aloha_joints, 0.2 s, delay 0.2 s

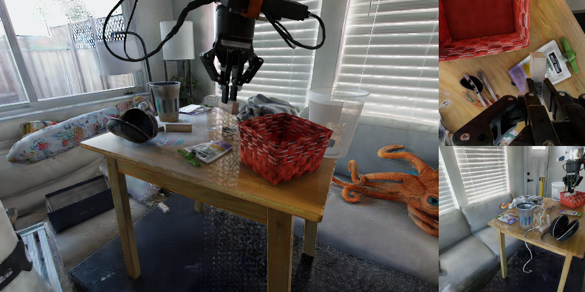R joints -9 -14 -2 -124 0 106 -78, 448 -84 130, -10 2 -99, -92 37 11, 14. Camera 102 -429 226, 62 68 -39, 73 -68 -2
[-0.153, -0.237, -0.032, -2.172, -0.002, 1.843, -1.364, 0.16]

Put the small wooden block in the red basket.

[-0.193, -0.114, -0.104, -1.940, -0.013, 1.653, -1.531, 0.01]
